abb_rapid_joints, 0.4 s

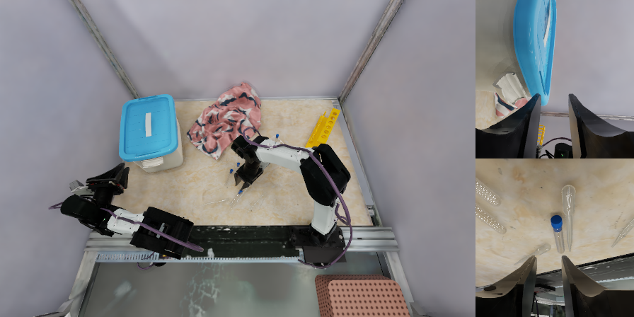R joints 46 108 74 -53 -9 88, 204 -11 62, -9 17 -98, -68 -73 -6, 25. L joints 74 47 14 24 71 -81, 216 423 215, 100 5 -7, 7 -1 100, 28. Camera -108 -23 859, 48 3 -87, 0 -100 -3
T_ROB_R: MoveAbsJ [45.9,107.9,74.2,-52.8,-9.0,88.2], vmax, fine, tool0;
T_ROB_R: g_MoveTo 24.8;
T_ROB_L: MoveAbsJ [74.1,47.2,13.6,24.2,71.3,-81.0], vmax, fine, tool0;
T_ROB_L: g_MoveTo 27.8;

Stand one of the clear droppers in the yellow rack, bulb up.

T_ROB_R: MoveAbsJ [46.2,107.9,74.9,-56.2,-9.1,88.2], vmax, fine, tool0;
T_ROB_R: g_MoveTo 24.7;
T_ROB_L: g_MoveTo 28.7;
